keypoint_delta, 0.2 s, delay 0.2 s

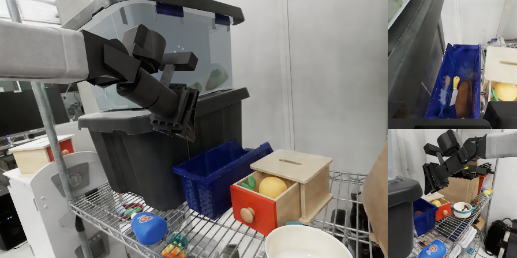R -38 118 467, 43 54 72, 80 14 -58, 34. Camera 345, -3 21 98, 99 15 0

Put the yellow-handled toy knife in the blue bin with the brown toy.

R501505500495501502502503497
